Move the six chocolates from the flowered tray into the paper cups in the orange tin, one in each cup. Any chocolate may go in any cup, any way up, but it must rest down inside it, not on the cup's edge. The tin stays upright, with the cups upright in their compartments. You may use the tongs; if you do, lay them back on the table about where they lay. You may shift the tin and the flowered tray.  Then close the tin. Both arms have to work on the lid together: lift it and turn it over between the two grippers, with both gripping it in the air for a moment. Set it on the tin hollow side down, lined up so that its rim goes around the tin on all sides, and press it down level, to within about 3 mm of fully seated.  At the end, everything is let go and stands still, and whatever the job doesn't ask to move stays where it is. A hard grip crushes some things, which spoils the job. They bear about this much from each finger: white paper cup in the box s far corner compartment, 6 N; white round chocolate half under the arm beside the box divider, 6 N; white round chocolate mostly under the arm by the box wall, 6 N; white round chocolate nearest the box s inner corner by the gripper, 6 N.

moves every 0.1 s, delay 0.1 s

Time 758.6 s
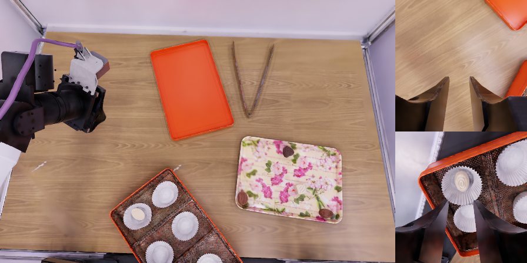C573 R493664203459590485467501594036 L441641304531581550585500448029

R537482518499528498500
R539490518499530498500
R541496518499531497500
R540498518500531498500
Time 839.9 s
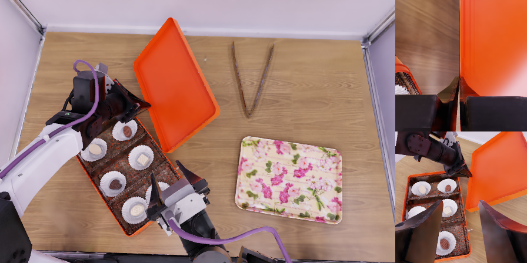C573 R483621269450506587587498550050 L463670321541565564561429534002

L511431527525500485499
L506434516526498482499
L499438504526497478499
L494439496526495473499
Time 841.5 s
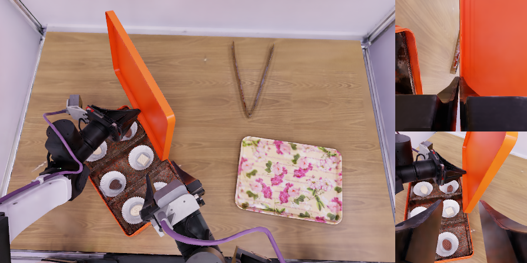C573 R481621269450506587587498550050 L459658314549524584514403519002

L496456499520498489499
L495460498519498489499
L494462498518498489499
L495465499517498490499
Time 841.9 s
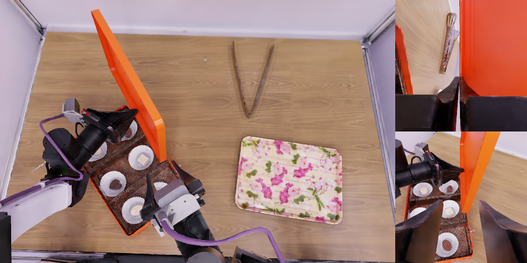C573 R481621269451506587587498549050 L458655312549514586506401513002

L497468501515498493499
L498470502514499495499
L498471503514499497499
L498474503513499498499
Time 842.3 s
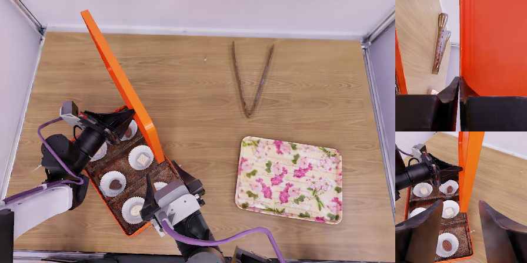C573 R481621269451505587587498549050 L457653311548510587501401510002

L498475503512499498499
L498478502511499498499
L498481502509499499499
L499485502508499499499
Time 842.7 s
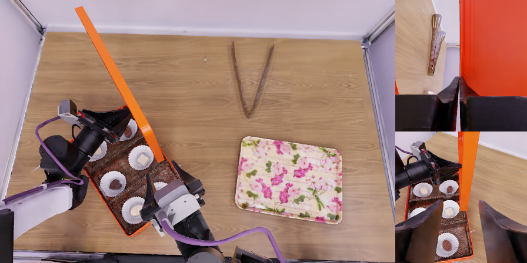C573 R481621269451505587587498549050 L457649312548504587500400505002

L499490501505500500499
L499493501504500500499
L499497501
hold
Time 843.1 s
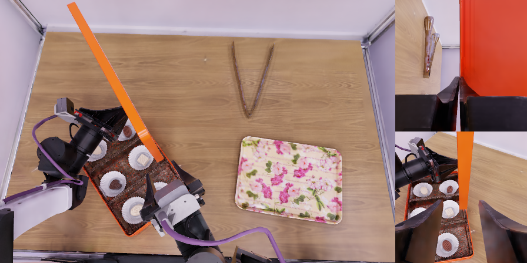C573 R481621269451505587587498549050 L457647312548499588500400499002

hold
L501502500
hold
hold
hold
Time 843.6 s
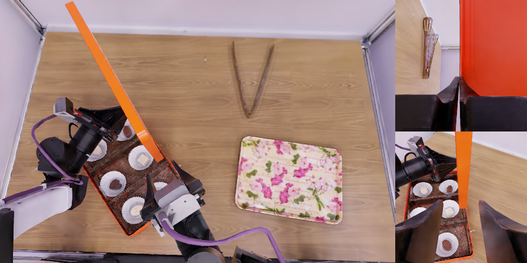C573 R481621269451506587587498549050 L457647312548499588500400499002

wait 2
R496500509500499500500
R493500517500497501500
R492500517500497501500
R489499519501497501500
R486495516501496501500
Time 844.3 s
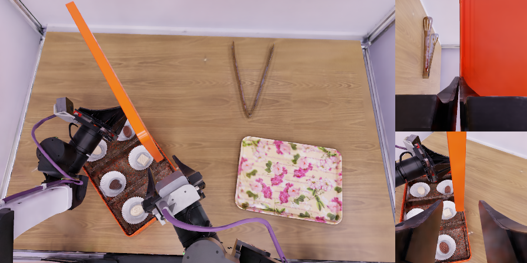C573 R481624273451507587587497550050 L457647312548499588500400499002

R486491513502496502500
R487488513502497503500
R489488512502498503500
R488488512502498503500
